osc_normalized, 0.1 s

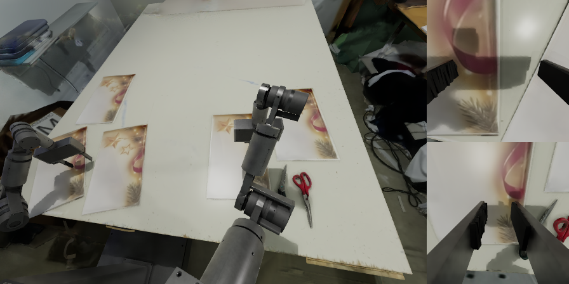R 549 -610 137, 0 0 -100, 9 -100 0, 27. L 454 291 37, 0 0 -100, 49 -87 -1, 96. Camera 179 -565 776, 51 17 -84, 14 -98 -12

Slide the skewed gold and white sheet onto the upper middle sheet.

[0.000, 0.000, 0.000, 0.000, 0.000, 0.000, 0.44, 0.001, 0.002, -0.012, -0.003, -0.012, 0.010, -0.12]
